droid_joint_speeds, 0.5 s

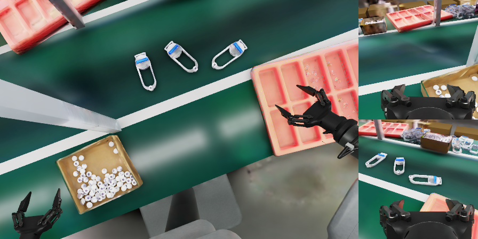R joints 84 -73 -85 117 3 -29 -78, 304 -461 166, 77 27 -58, 37 -93 5, 89. L joints 117 -69 -73 -135 -23 33 31, 291 348 149, 78 -18 -60, -24 -97 -2, 89. Camera 280 -111 871, 10 -2 -99, -35 -94 -2

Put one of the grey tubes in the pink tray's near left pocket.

[-0.03, 0.16, -0.05, -0.05, 0.04, 0.02, 0.04, 0.00, 0.00, 0.00, 0.00, 0.00, 0.00, 0.00, 0.00, 0.00]
